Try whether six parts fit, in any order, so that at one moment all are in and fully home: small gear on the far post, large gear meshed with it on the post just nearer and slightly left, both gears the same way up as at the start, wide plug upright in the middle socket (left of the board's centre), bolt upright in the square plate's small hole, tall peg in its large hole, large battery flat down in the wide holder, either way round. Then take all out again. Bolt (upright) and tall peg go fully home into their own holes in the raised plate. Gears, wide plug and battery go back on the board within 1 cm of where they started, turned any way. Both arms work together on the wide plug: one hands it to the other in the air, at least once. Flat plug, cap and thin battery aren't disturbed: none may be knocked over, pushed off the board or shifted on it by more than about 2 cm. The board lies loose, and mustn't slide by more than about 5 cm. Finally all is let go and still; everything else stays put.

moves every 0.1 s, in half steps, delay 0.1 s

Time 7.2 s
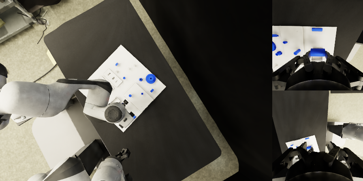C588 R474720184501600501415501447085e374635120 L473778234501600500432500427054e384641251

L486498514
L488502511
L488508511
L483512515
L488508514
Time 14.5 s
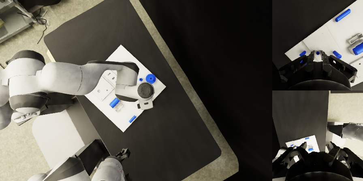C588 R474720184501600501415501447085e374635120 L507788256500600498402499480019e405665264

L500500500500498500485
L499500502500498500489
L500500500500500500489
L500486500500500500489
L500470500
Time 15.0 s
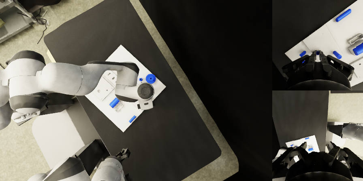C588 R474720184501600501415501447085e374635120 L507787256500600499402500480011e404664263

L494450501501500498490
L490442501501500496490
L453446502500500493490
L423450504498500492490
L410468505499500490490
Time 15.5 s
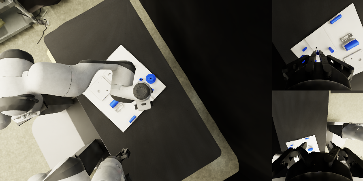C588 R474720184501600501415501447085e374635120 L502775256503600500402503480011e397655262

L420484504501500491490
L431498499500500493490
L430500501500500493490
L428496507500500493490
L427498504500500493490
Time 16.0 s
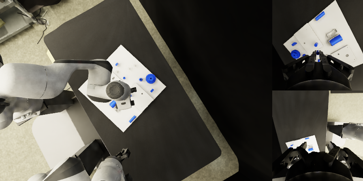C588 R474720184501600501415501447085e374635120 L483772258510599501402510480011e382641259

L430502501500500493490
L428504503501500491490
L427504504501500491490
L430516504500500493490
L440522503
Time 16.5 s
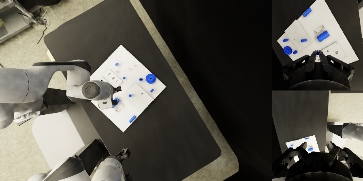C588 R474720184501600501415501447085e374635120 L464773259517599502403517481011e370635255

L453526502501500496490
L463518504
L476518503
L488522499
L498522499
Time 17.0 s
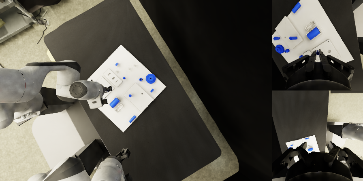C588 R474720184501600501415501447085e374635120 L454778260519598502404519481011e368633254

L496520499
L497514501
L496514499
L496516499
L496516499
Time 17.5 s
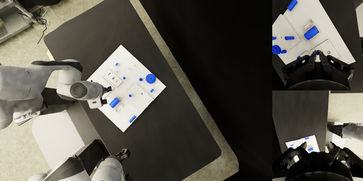C588 R474720184501600501415501447085e374635120 L453783260519598502404519481011e371635256

L497510501
L499504497
hold
hold
hold
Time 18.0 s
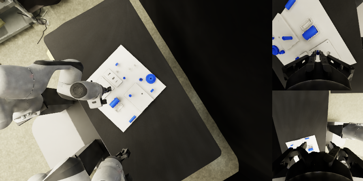C588 R474720184501600501415501447085e374635120 L453784260519598502404519481011e373636257

hold
L501504506
L503506509502498501490
L503508507
L503506499
L500504500
L501504503
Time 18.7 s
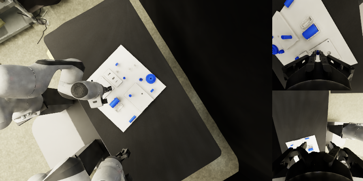C588 R474720184501600501415501447085e374635120 L453785261518598503404519480011e374637257

L499504502
L499504497
L497502498
L496502499
L496502499
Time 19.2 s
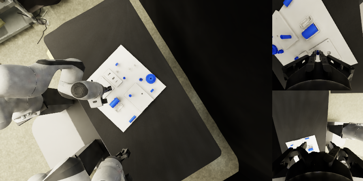C588 R474720184501600501415501447085e374635120 L453786261518598503404519480011e374637257

L496502499
L497502498499500502490
L497502498498500506490
L498504499497500512490
L500506500496500517490
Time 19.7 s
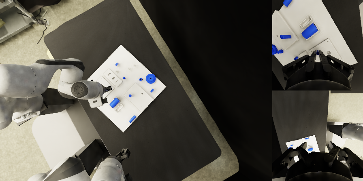C588 R474720184501600501415501447085e374635120 L453786261517599503404517480011e374637257

L503508499497500519490
L504510501497500519490
L503508499497500512490
hold
hold
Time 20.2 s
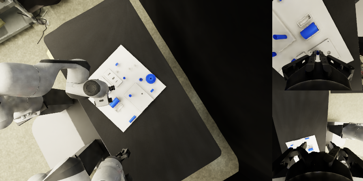C588 R474720184501600501415501447085e374635120 L453787261504600501402504480011e376638259

hold
hold
hold
L500500500499500502490
L500502500499500504490
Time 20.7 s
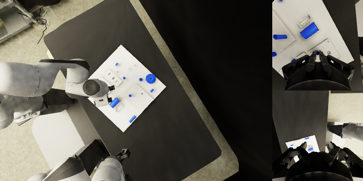C588 R474720184501600501415501447085e374635120 L453787261504600500402504480011e376638260

L501504498498500506490
L503508499499500509490
L500508500498500506514
L500504500499500502514
L500502500498500499514
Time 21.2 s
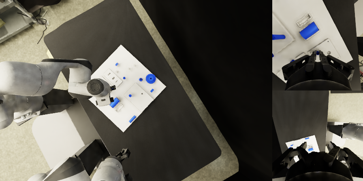C588 R474720184501600501415501447085e374635120 L453788261499600500402499480015e377639260

L502500501500500500506
L503480502500502500500
L503460499
L519442496500518500500
L536440490500534500500
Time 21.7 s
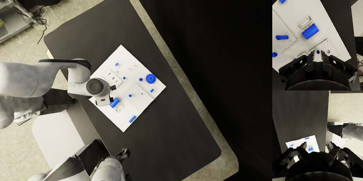C588 R474720184501600501415501447085e374635120 L454783261500600500401500483025e375638259

L558460486497536501506
L565480486499534502506
L549496492499522502500
L552502491500522500500
L558498489500528500500
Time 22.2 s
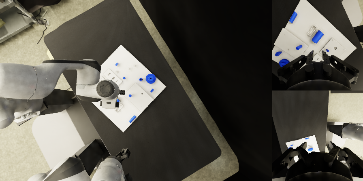C588 R474720184501600501415501447085e374635120 L467775258500600499401500512031e377638259

L551500489500522500500
L547504491499520502500
L542504495500522500500
L549502492500520500500
L534504492502514501500
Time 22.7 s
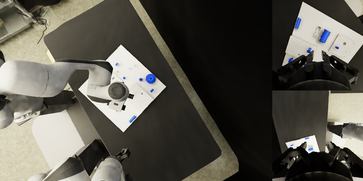C588 R474720184501600501415501447085e374635120 L480775255500600498405500533031e384643262

L524506497500508500500
L520510499
L522510500
L518510498502502501500
L516506498
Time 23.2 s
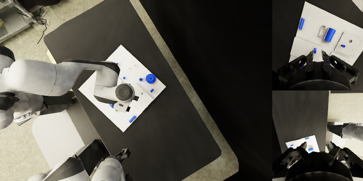C588 R474720184501600501415501447085e374635120 L485777253499600498407500538031e388647264

L516506498503502499500
L514508500
L514508500500502500500
L509506501
L505504503
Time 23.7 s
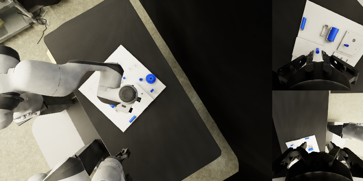C588 R474720184501600501415501447085e374635120 L489778252499600499408500539031e391649264

hold
hold
L501520503
L501538503
L502540501
L504524501
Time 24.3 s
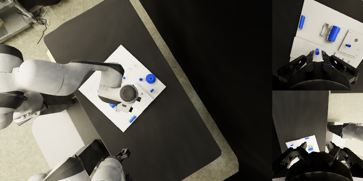C588 R474720184501600501415501447085e374635120 L488783253499600498408499540031e393651264

L503502502501500498469
L502500501501500498469
L500502500501500498472
L500502500501500498481
L501502503500500500485
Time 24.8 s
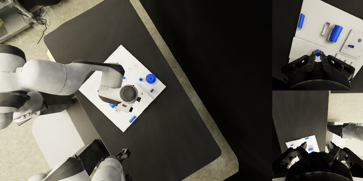C588 R474720184501600501415501447085e374635120 L489784253499600498408500540015e394652265

L501502503502500501485
L501486503500500500485
L500472500
L489456502
L479450503499500497490
L452466506497500493490
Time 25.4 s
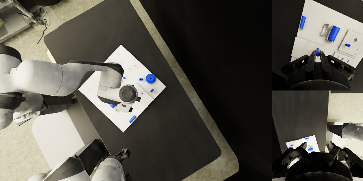C588 R474720184501600501415501447085e374635120 L488778253500600499408500540015e390649264

L433480506496500492490
L428490507494500494490
L432490508496500492490
L433492506496500492490
L428498507496500492490
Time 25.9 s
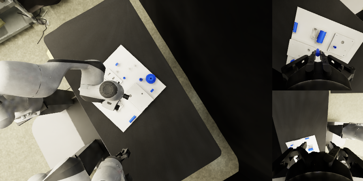C588 R474720184501600501415501447085e374635120 L472774255506600496408507539015e377639261

L428500507496500492490
L431498506496500492490
L428500507497500493490
L431502509497502493490
L438506506497502493490
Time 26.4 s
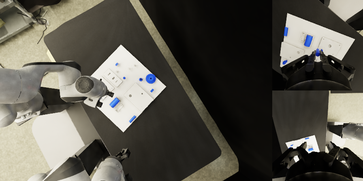C588 R474720184501600501415501447085e374635120 L454774258512599494409513539015e365633254

L449508504497500493490
L459506504
L480502501
L487508501
L490514501
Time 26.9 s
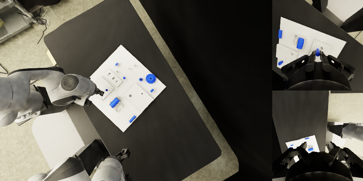C588 R474720184501600501415501447085e374635120 L443776259515599493409516539015e360630248

L484520502
L489516502
L493512503
L493510503
L492512502
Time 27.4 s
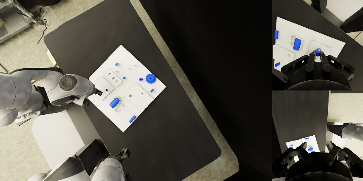C588 R474720184501600501415501447085e374635120 L440779259515599492409517539015e361631250

L492512502
L496508502
hold
hold
hold
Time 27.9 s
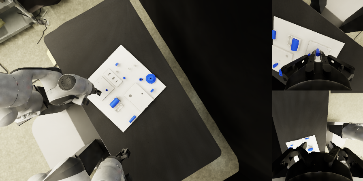C588 R474720184501600501415501447085e374635120 L439781260515599493409517539015e363631252

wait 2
L503502502498500499490
L507506507
L506506506
L503506502
L499502497
L498504499
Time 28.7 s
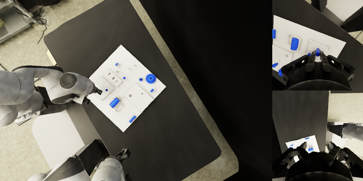C588 R474720184501600501415501447085e374635120 L440782261515598492410517539015e364632254

L497504501
L498502503
L497500501
L496500502
L496500502
L496500502
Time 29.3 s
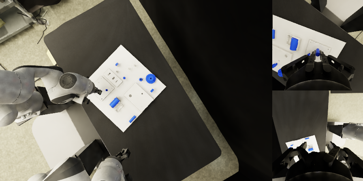C588 R474720184501600501415501447085e374635120 L440783261515598492410517539015e364632255

L497502501
L497502501502500504490
L500504500504500508490
L503504499505500513490
L504504498506500516490
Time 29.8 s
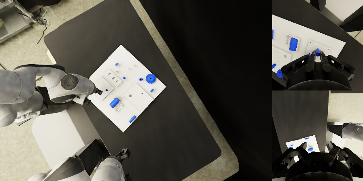C588 R474720184501600501415501447085e374635120 L440783261512599493409514539015e365632255

L506506499506500516490
L503504499505500511490
hold
hold
hold
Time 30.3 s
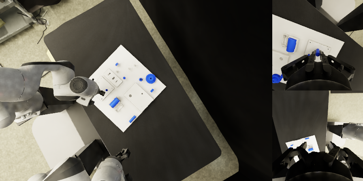C588 R474720184501600501415501447085e374635120 L441784260503600497408504540015e367633255

hold
L501502498502500504490
L504506498504500508490
L503506499504500508514
L503506499501500503514
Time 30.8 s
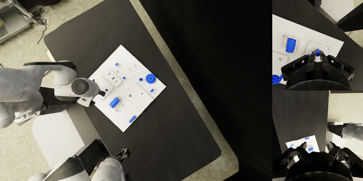C588 R474720184501600501415501447085e374635120 L441784260501600499408501540015e367633255

L500502500500500500514
L500502500500500500507
L503482499
L503462499
L528454505499504502500
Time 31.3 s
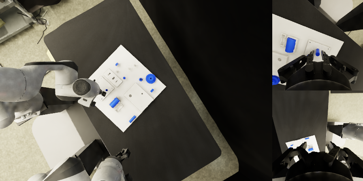C588 R474720184501600501415501447085e374635120 L441783260500600499408500540029e368633255

L551464510499508502500
L554484512497506501500
L556496514499508502500
L558498515500510500500
L574498516500508500500
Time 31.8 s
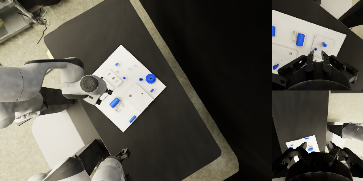C588 R474720184501600501415501447085e374635120 L453776263500600499411501546029e368634255

L548500511
L544500510501506503517
L555498511501510503517
L577500518499510502515
L550504512499506502506
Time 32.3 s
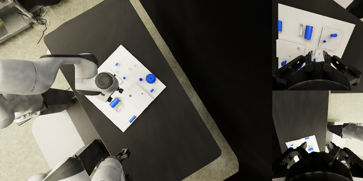C588 R474720184501600501415501447085e374635120 L468776266500600499414500551043e376639261

L544502510500506500500
L554498510500508500500
L577498518500508500500
L549504513
L547502510502506501500
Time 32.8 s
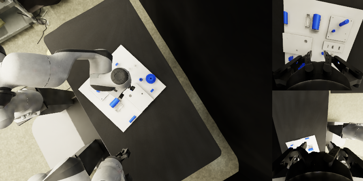C588 R474720184501600501415501447085e374635120 L482776270500600498417501556046e385646266

L554498510502510501500
L577500518500510500500
L549504513
L545502511499506502500
L555498511501508503500
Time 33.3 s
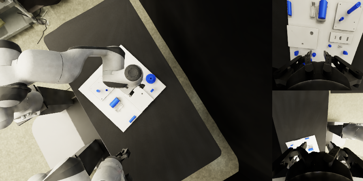C588 R474720184501600501415501447085e374635120 L495777273500600499421501562046e393654269

L578500516500510500500
L550504512500506500500
L544510510500504500500
L548510511501506503500
L562514512499506502500
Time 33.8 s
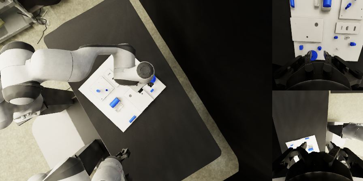C588 R474720184501600501415501447085e374635120 L509777277500600499425500567046e400662270

L551514510499506502500
L524504507
L512508503
L509518501
L515524503
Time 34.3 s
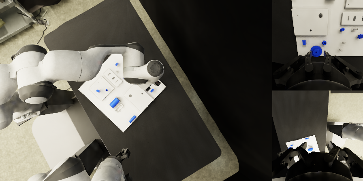C588 R474720184501600501415501447085e374635120 L517780278499600499428500569046e407672271

L515520503
L512512501
L509508501
L509512501
L508512503
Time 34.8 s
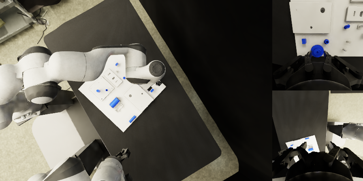C588 R474720184501600501415501447085e374635120 L519785279499600499427500569046e409676271

L506510502
L504502501
hold
hold
hold
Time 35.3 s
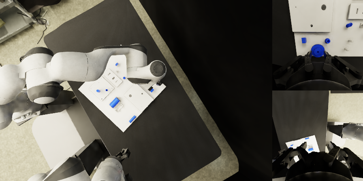C588 R474720184501600501415501447085e374635120 L520786279499600499428500569046e410678271

hold
L500508500
L500516500
L500518500
L503510499
L503502499501500498460
L503498499501500498460
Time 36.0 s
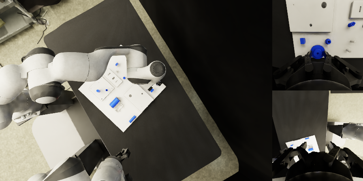C588 R474720184501600501415501447085e374635120 L520789279499600498428500569045e410680271

L500500500500500500460
L497500501500498500466
L498500499500498500469
L498500499500500500469
L497482501500500500469
